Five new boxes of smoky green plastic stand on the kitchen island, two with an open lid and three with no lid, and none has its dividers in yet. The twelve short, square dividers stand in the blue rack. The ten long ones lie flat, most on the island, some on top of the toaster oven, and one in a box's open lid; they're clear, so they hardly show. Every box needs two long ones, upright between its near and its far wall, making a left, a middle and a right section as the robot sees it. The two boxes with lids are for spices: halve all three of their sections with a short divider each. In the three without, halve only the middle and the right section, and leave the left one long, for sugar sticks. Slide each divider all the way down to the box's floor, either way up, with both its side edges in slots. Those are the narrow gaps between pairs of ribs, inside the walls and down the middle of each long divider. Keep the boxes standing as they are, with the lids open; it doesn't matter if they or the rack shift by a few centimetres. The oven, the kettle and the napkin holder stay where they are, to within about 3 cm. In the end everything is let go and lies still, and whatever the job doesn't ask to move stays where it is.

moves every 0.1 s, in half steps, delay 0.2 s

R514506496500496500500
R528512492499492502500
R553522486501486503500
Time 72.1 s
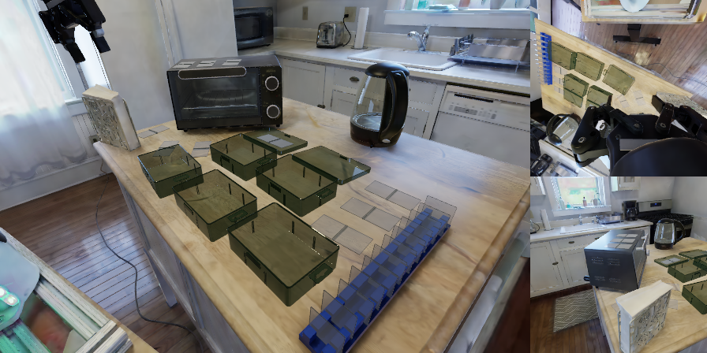C533 R411525404526596495413525543088e355444295

R576530478501480503500
R588536476501478504500
R593538473501476504500
R594538476501476504500
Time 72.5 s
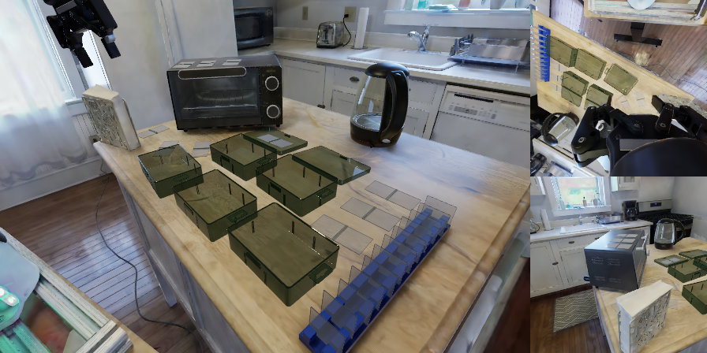C533 R419528401524597497410523537088e356444295

R594538476501474503500
R571528483499480502500
R571528481499480502494
R576530480499478502494
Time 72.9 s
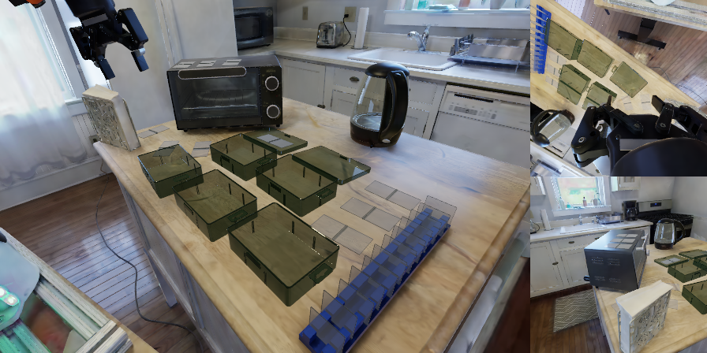C533 R431534397521598500406520527088e359443296

R589534478499476502500
R573528482499480502500
R575530482499480502500
R580532481499478502500
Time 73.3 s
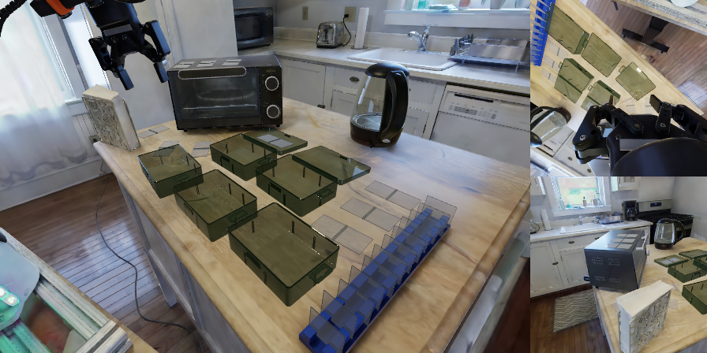C533 R442539394519598502403518517082e363441299

R589534478499476502500
R575526482497482501500
R580526481497480501500
R585526483497478501500
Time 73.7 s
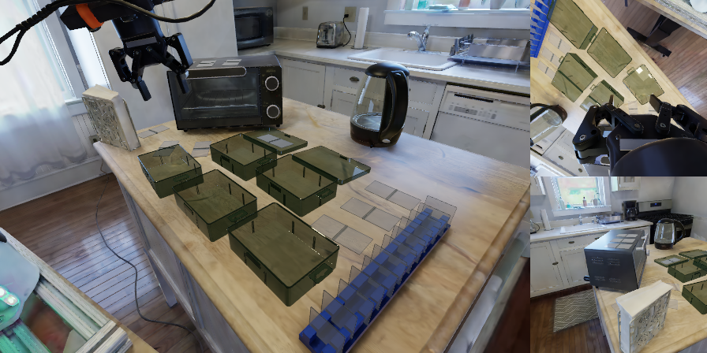C533 R450544391517599504402516509082e367439302

R597528481497476501500
R583522485497482501500
R585524483496480501496
R589528485496478501500
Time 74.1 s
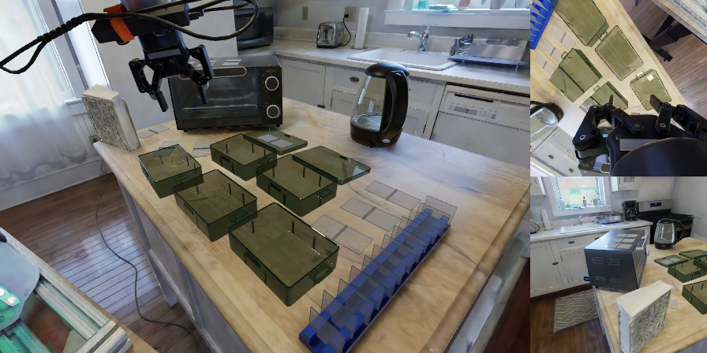C533 R460548388514599505401514499082e373438307

R598532481497476501500
R582524487497482501500
R581526488499482502500
R585528492499480504500
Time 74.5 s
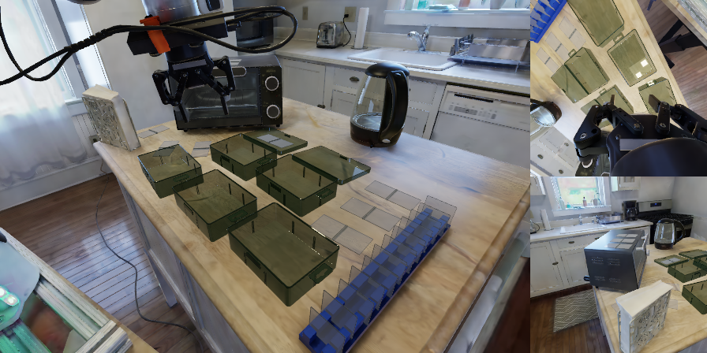C533 R471553383513599505402514489078e380437313

R594532490501476504500
R577524495499482504500
R582526493499482502500
R586528494499480502500
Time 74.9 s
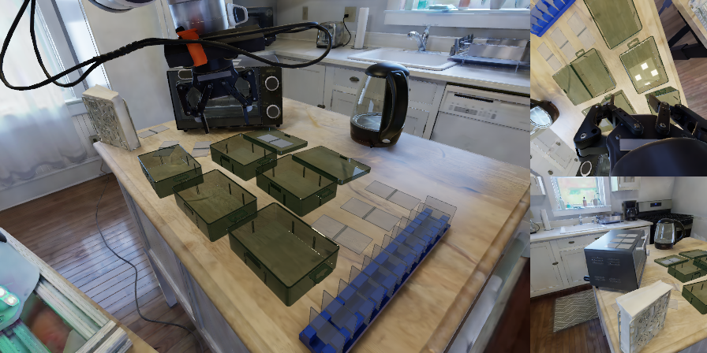C533 R481557380510599506403511480078e386436320

R595532491499476504500
R582526493497482501500
R587528492497482501495
R589532491497480501495
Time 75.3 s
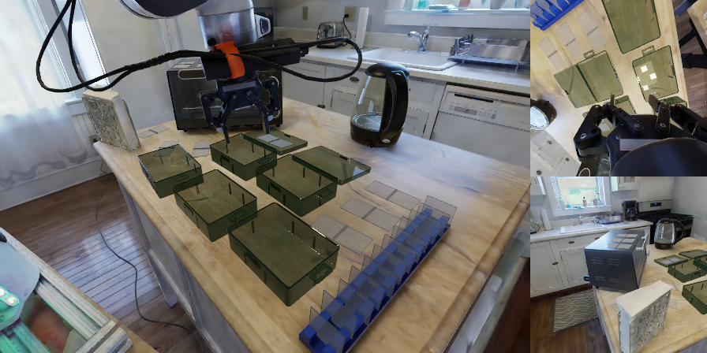C533 R491561377508600506405509470078e393438328

R599534486497476501500
R585528485497482501500
R588530482497482501500
R590530483497480503500
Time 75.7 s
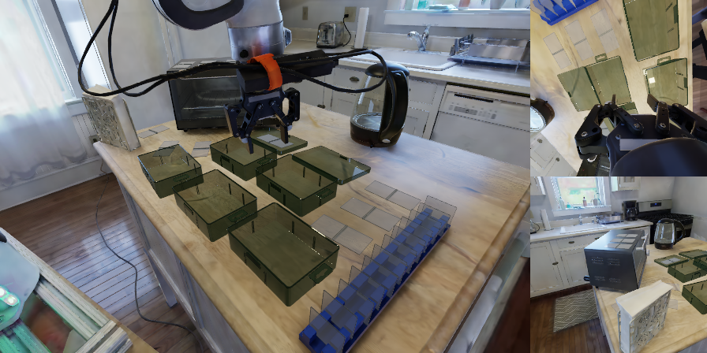C533 R501566375506600505408508461072e401441337

R598532483497476503500
R579526490498482506500
R579530490498482506500
R583532491498480506500
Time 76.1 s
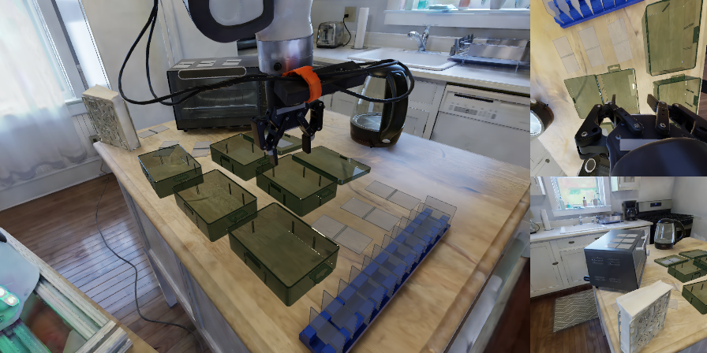C533 R512570371506600504412507453072e409445344

R592534488498476506500
R576526493500482506500
R580530492500480506495
R582530493500480506495
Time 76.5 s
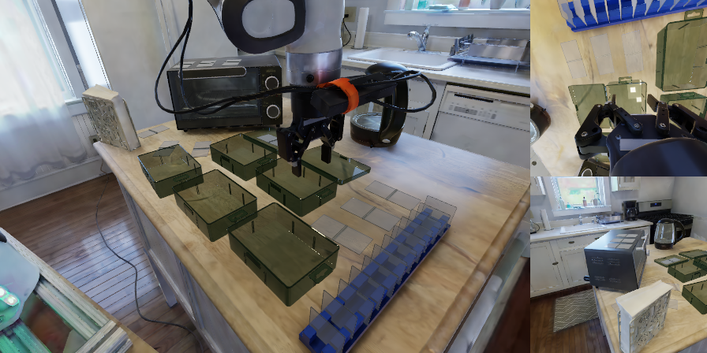C533 R523575368504600502417504444072e417451349

R584530493500478506500
R577528495501482504500
R568526497503484505500
R559524500503486505500
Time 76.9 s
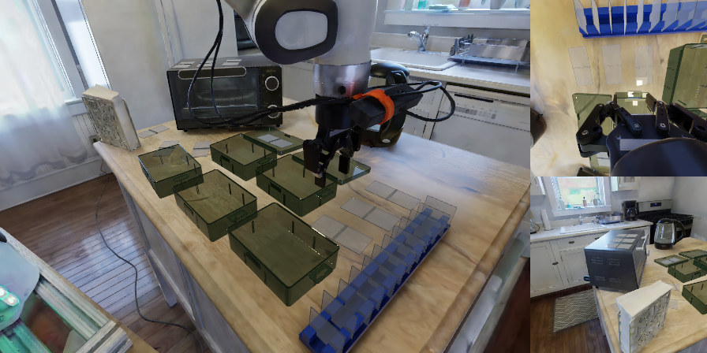C533 R533580364502600499423501436067e426459351

R551518504503488505500
R544514506505490504500
R538510506505492504500
R534508507505494504500
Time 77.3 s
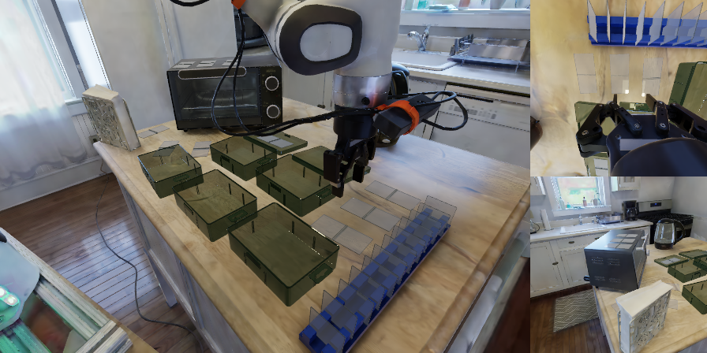C533 R539583363502600498426500432067e431463352

R530506505505494504500
R529506507505494504500
R527506507505494504500
R523504507505494504500
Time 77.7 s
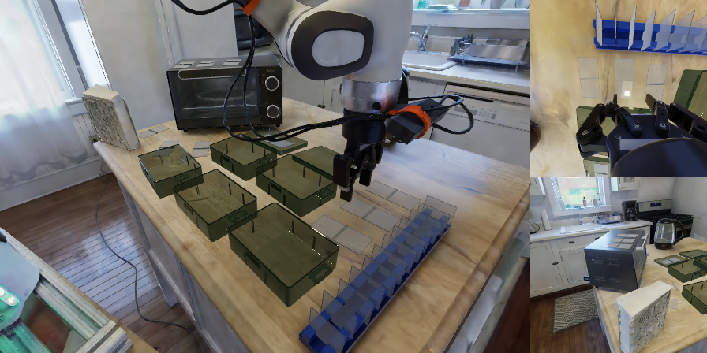C533 R542585362501600498428499431067e434466352

R518502508506496502500
R514500509506496502500
R511498510506498502500
R511496510506498502500
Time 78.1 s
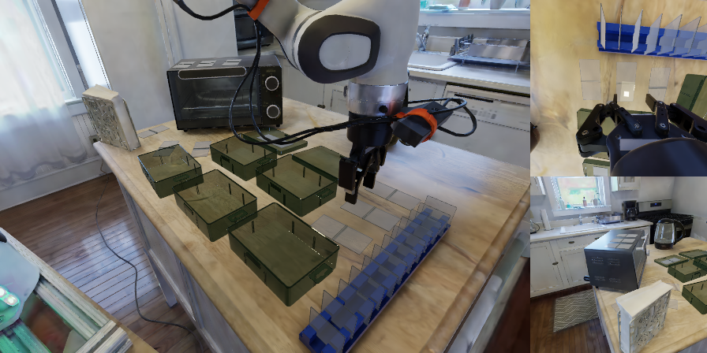C533 R544586362501600497429499429067e436468352

R510496509506498502500
R508496507506498502500
R505498504
hold
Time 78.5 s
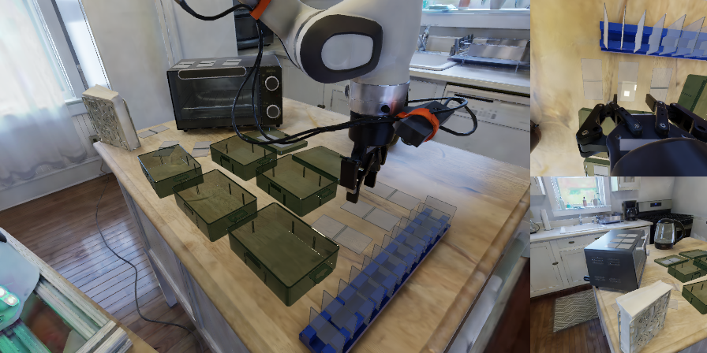C533 R545586363501600499430500429067e436469352

hold
hold
hold
hold
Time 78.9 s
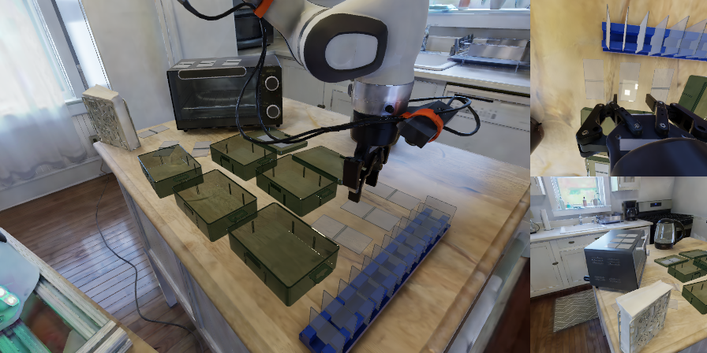C533 R545586363500600500430500428067e437469351

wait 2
R499510502500504500500
R499522504
R501534504500506500500
R503542505498508499500
R505542504499508497500
R510532503499508497500
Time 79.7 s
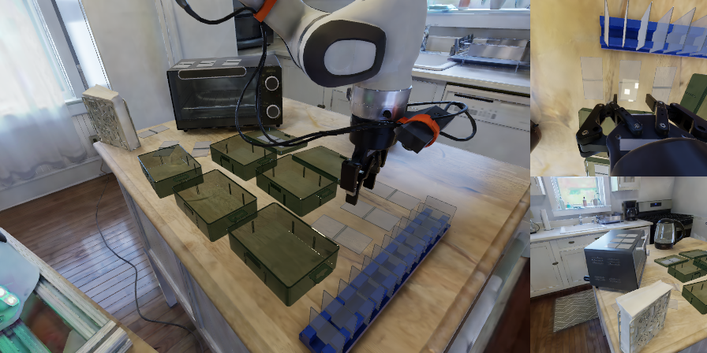C533 R544589364498600501430499429067e438471352

R511526504499508496500
R514520502499506496500
R514518502500506494500
R512518502500506494500
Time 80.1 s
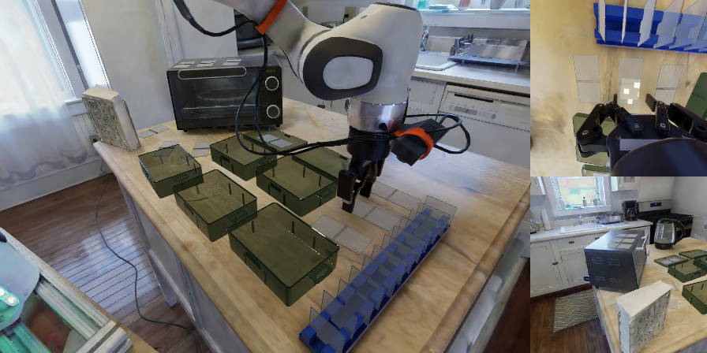C533 R543594364497600500429498430067e439473352

R512518502500506494500
R510520501499506496500
R510516501499506496500
R513510500499506496495
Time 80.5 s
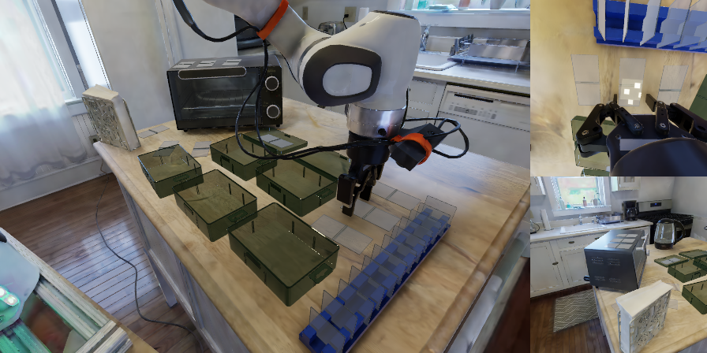C533 R544596364498600500429498430067e440474353

R513506500500506494495
R510502501500506494500
R509504499499506496500
R509504499499504496500
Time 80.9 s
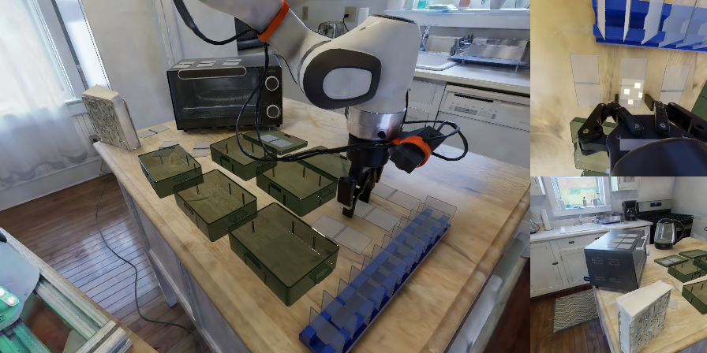C533 R544597364498600500429499430062e440475353

R509504499499504496500
R509504499499504496500
R509504499499504496500
R507504498499504496500
R505502497
R501502498499502497478
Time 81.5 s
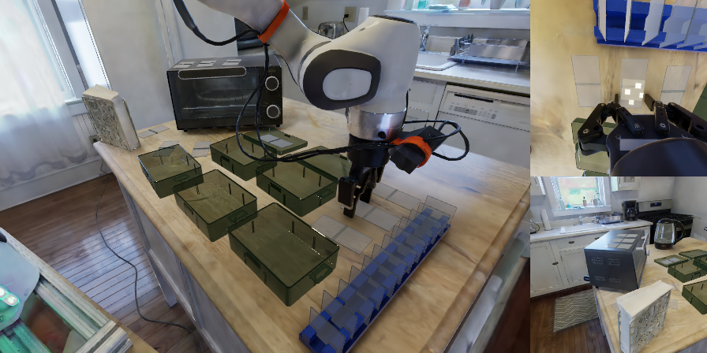C533 R545597364499600500428500431062e440475353

R499502497500502500478
R496504499500502500481
R492502498499500502490
R492502498499500502490
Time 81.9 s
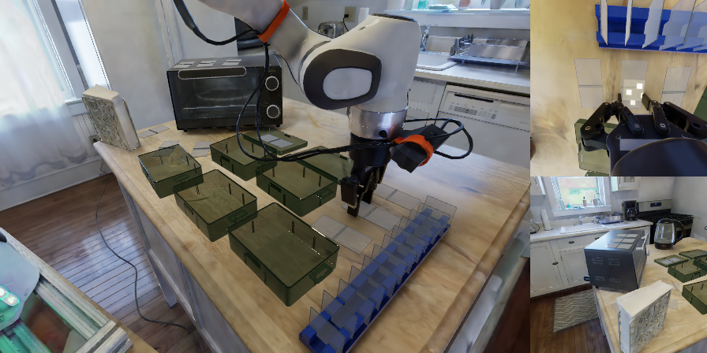C533 R546596364500600501427501431050e440475353

R492502499499500502490
R492502499
R492502499
R492502499
R492502499
R492502499
R492502499
R492502499
R492502499
R492502499
R492502499
R492502499
R492502499
R492502499
R492502498
R492502498
R492502499
R492502499
R492490498
R492478498
R492446499
R494412498
R496380499
R498356499
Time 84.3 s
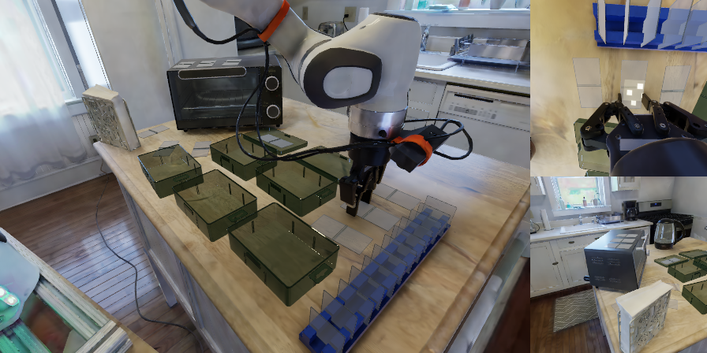C533 R545594364499600501427499432050e439473352

R477360505499504497490
R455376509499506497490
R429414517497510497490
R409446521497512497490
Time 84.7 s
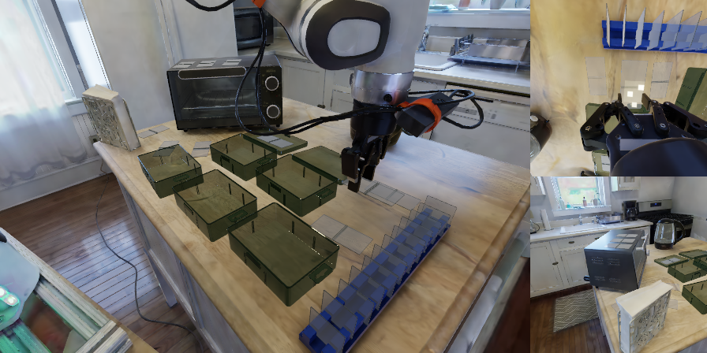C533 R543578366499600502426500433050e434466350

R403468521497512497490
R405478522497514495490
R408480519497514495490
R410480519500514494490
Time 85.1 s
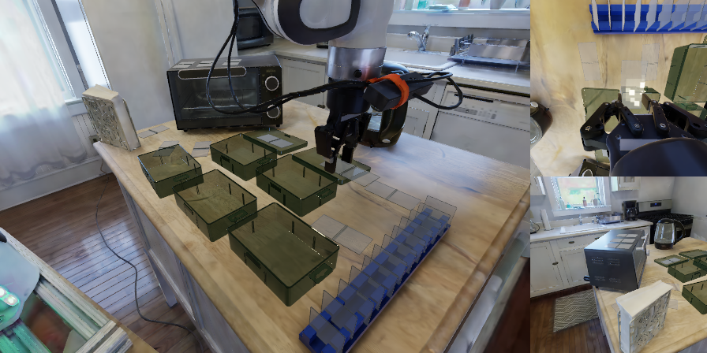C533 R530574372497600500422498438050e426457350

R439476508501510492490
R439476508501510492490
R436476511501512492490
R426478516501514492490
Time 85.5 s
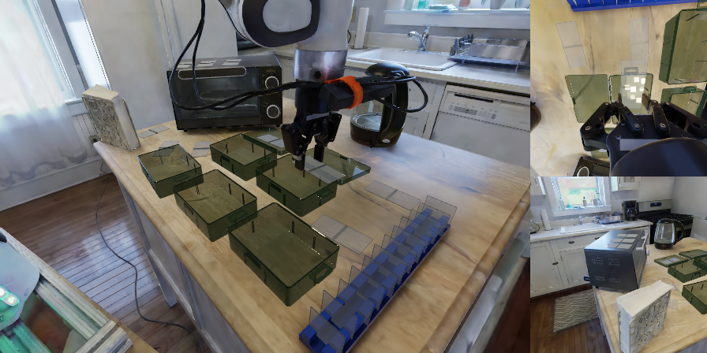C533 R517575376496600500418497443050e418452349

R446476512501510492490
R443476515501510492490
R440476516501512492490
R430478522501512492490
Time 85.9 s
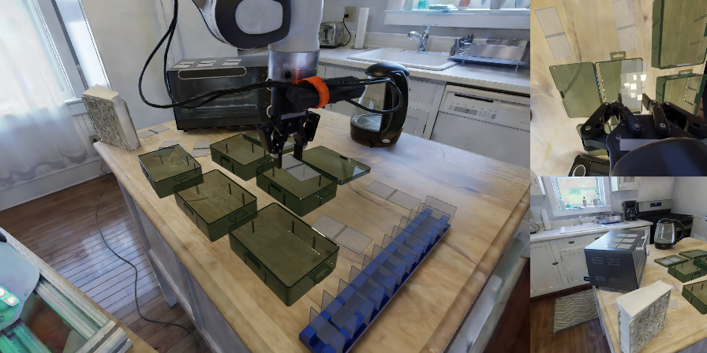C533 R506575380496600500415497448050e412448347

R449478515502508492490
R446478516502510492490
R441478519503512490490
R431480524503514490490
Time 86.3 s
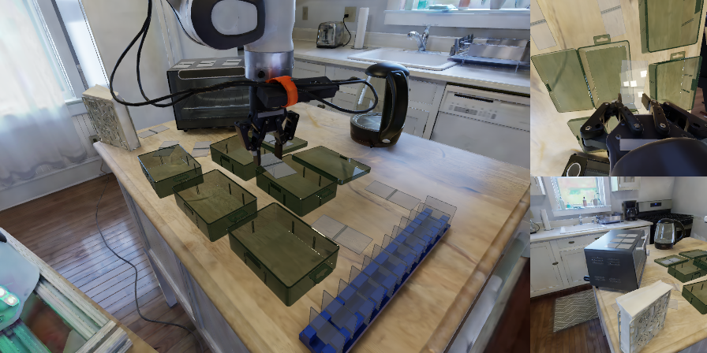C533 R496576384496600499412496452050e407445345

R421480531503514490490
R416480534504514493490
R416480534504514493490
R418480532504514493490
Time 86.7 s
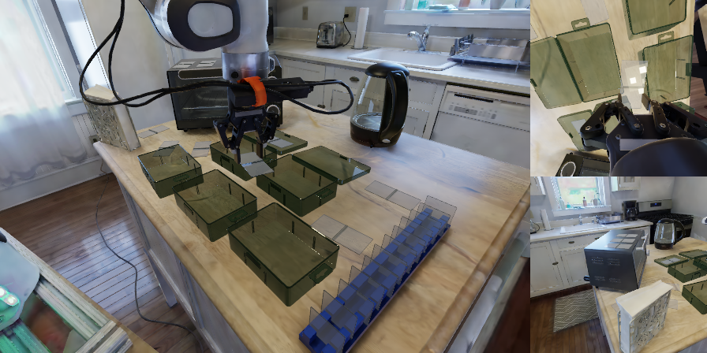C533 R483577388497600498409496459050e402442343

R420480533505514491490
R420482533505514491490
R448480523504510493490
R448480523506510494490
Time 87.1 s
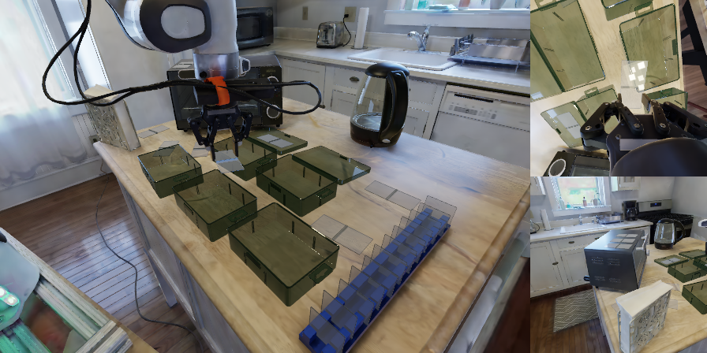C533 R469577394497600498406496466050e396440339

R445480526506512494490
R435482534504514493490
R425484539504514493490
R422484540505514491490
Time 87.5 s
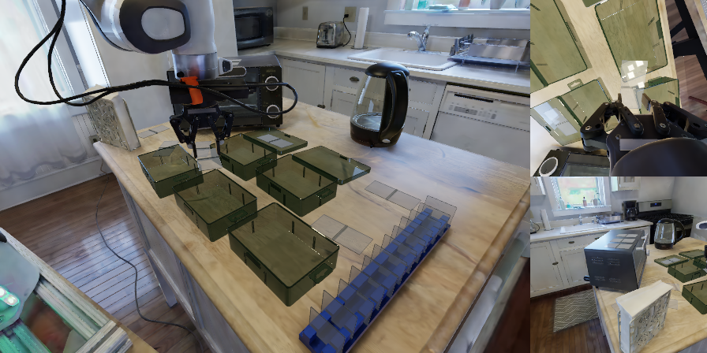C533 R459578397497600498404496472050e393438337

R422484540507514492490
R450484526506510494490
R450482526506510494490
R448484530506512494490
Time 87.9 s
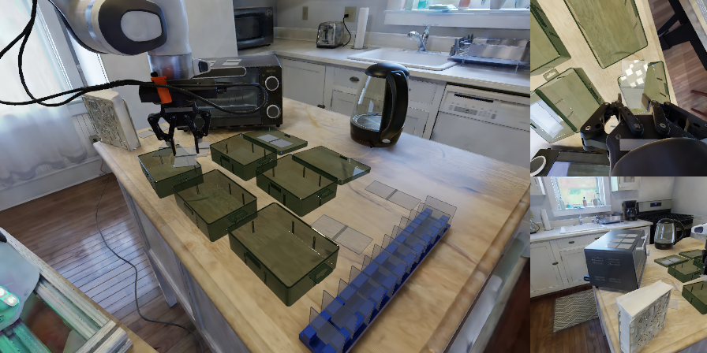C533 R445578403497600497402497478050e389438335

R435484538506514494490
R452484531506510494490
R450486532506510494490
R445488535506510494490
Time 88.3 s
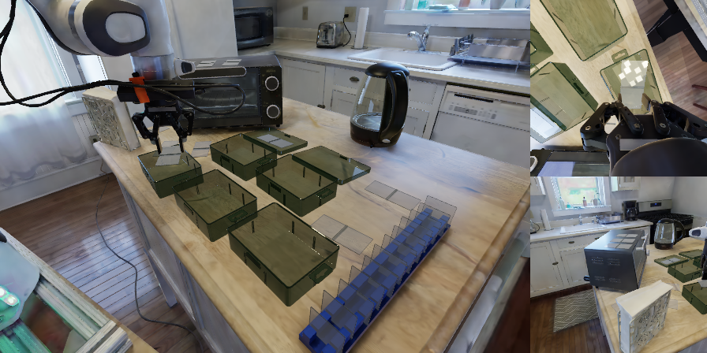C533 R435579406498600497401497484050e386437334

R438488537506512494490
R452488533506510496490
R459490531508508496490
R468490528508508496490
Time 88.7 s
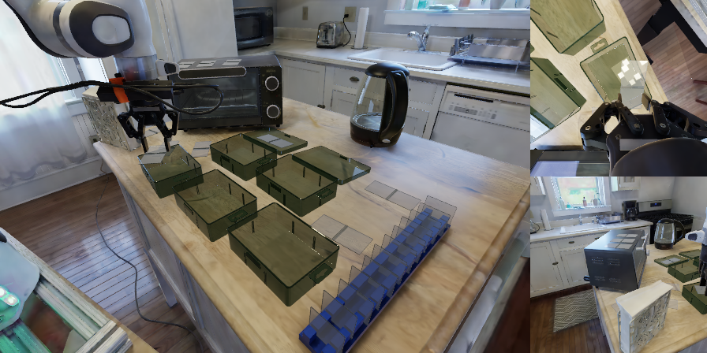C533 R425580410498600497401498489050e384437334

R470492528508508496490
R472492527508508496490
R477492526507506498490
R484492524507506498490
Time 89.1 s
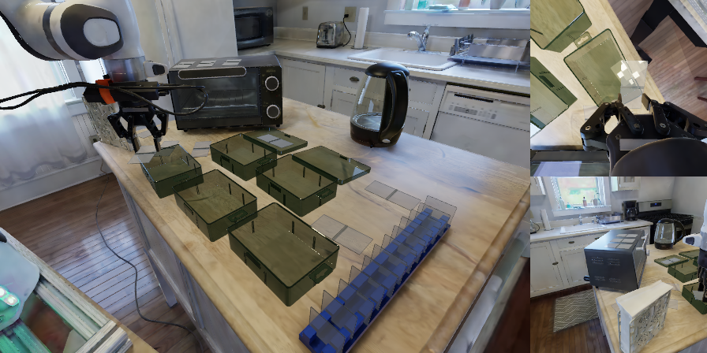C533 R419581412499600497400499493050e383437334

R486492523507506498490
R493492521507504498490
R498496520507504498490
R502502520507502498490
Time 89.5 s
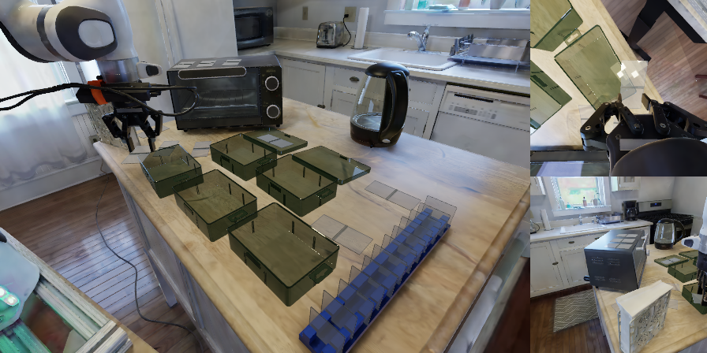C533 R416581413500600497400500494050e383437335

R505504518506502500490
R507506519506502500490
R507502519506502500490
R507500519506502500490
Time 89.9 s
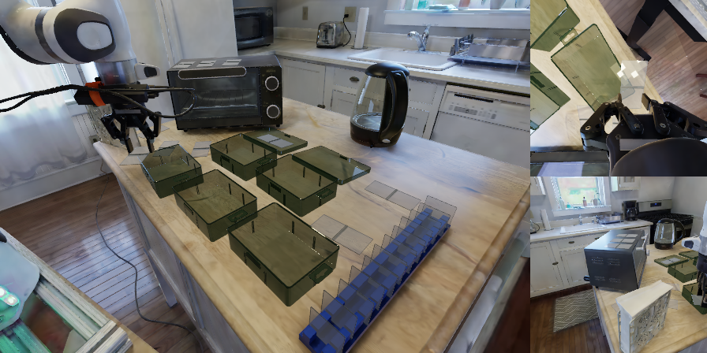C533 R415582413500600497400500495050e383437335

R507496519506502500490
R507494519506502500490
R507494519506502500490
R507494519506502500490
